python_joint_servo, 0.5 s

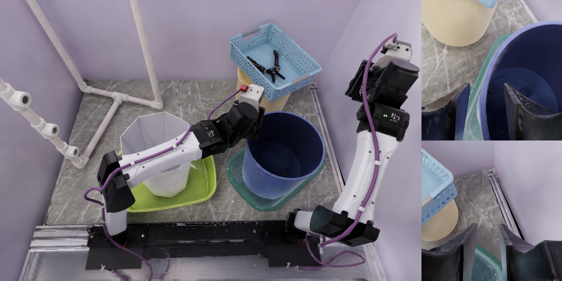R joints -23 75 101 -45 -5 -1, 334 -436 422, 90 -29 -32, -31 -95 -1, 28. L joints -63 107 104 -23 -25 -24, 295 -154 285, 74 -55 -40, -51 -84 20, 40. Camera -170 16 954, 51 -4 -86, -2 -100 3
right.servo_j([-0.405, 1.301, 1.759, -0.787, -0.080, -0.025])
right.gripper.move(0.028)
left.servo_j([-1.098, 1.874, 1.819, -0.403, -0.429, -0.421])
left.gripper.move(0.040)

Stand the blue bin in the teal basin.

left.servo_j([-1.070, 1.867, 2.154, -0.757, -0.404, -0.404])
